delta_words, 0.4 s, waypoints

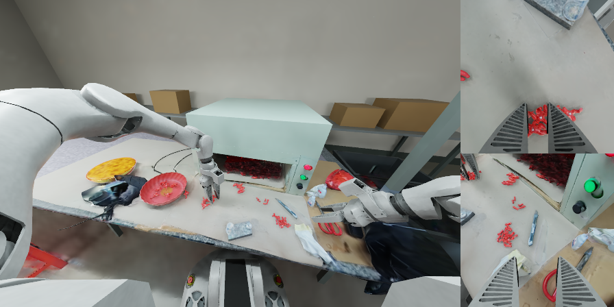R 382 496 346, -33 82 46, 81 0 58, 72. L -88 576 496, 11 99 -10, -69 0 -73, 36. Base. Camera 594, 0 50 87, 100 0 0

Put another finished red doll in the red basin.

R right 0 open 1 L left 5 up 65 away 1 ccw 1 close 6 B500500500
